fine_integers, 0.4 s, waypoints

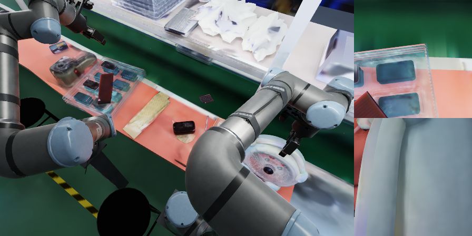R 398 -544 245, -27 4 -96, 95 -13 -27, 86. L 368 369 430, 48 2 -88, 1 -100 -2, 87. Camera -85 -344 944, 46 29 -84, 53 -85 -1
39829,-54398,24538,-22034,-19131,2634,8570,36792,36917,43041,-30246,-92,-7691,8707

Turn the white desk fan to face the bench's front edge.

39856,-54094,24056,-21058,-20316,2796,4567,36793,36917,43042,-30246,-92,-7692,8709
